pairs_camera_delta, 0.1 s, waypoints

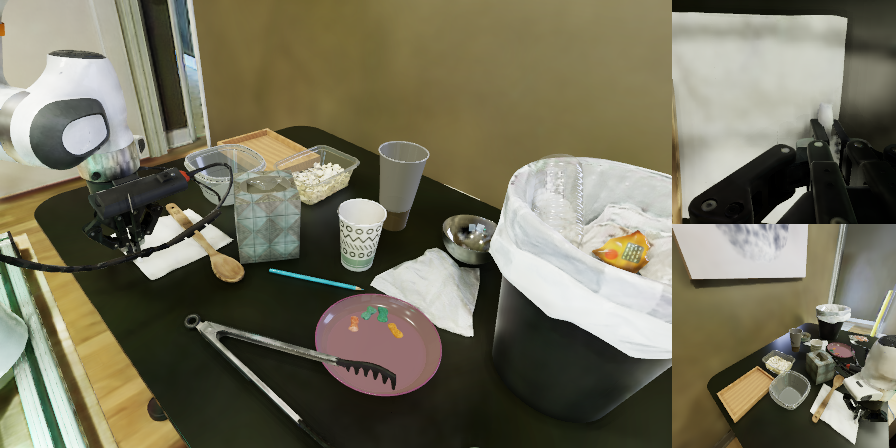R -368 52 756, -5 82 57, -68 39 -62, 9. Camera 504, 5 -82 -57

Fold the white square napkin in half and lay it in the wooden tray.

position x=+20 y=-49 z=-14 rotation rx=-0.3 ry=+0.1 rz=+0.0 grip=-9
